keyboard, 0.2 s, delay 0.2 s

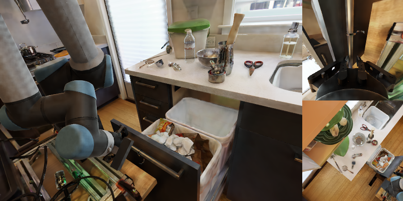R -170 446 449, 13 73 67, -51 63 -59, 28. Camera 369, -7 51 86, 99 13 0

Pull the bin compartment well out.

> a2 r2 s3 x1
